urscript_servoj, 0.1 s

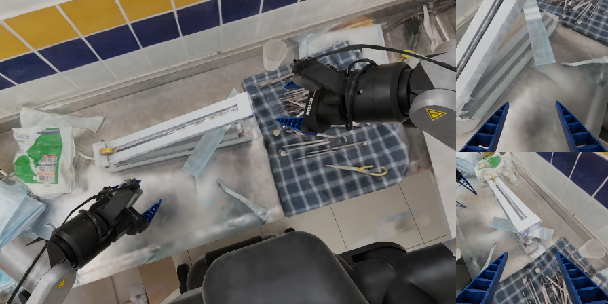R joints 46 -109 -73 -123 53 -54 71, 361 -186 296, 38 55 -74, 82 -57 0, 70. L joints 11 81 10 -142 -88 -48 -71, 293 166 132, 36 -61 -71, -86 -52 0, 67. Camera 194 -9 892, 18 -6 -98, -31 -95 0
servoj([0.8018, -1.9051, -1.2730, -2.1513, 0.9207, -0.9359, 1.2332]) # right
rq_move(79) # right
servoj([0.1876, 1.4121, 0.1818, -2.4821, -1.5324, -0.8375, -1.2395]) # left
rq_move(86) # left

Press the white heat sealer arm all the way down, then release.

halt
